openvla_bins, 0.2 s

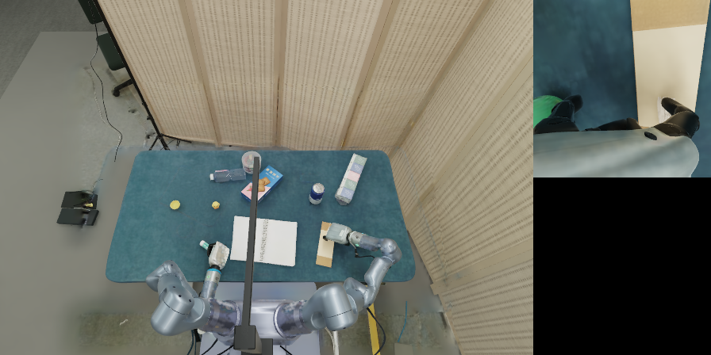R 325 298 1394, 28 57 78, -90 -12 41, 88, tips -9 82 128, -23 157 130, -26 79 87, -42 74 79, -59 69 77. L -235 341 1380, -42 14 90, 61 -69 40, 23, tips 2 93 115, 21 118 144, 30 69 105, 44 68 91, 58 62 77. Camera 1384, 0 -51 -86

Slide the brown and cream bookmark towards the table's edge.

128 128 128 128 128 128 240 128 128 128 128 129 128 128 128 128 128 128 128 128 128 128 128 130 132 131 125 132 0 128 128 128 128 128 128 128 128 128 128 128 128 128 128 128
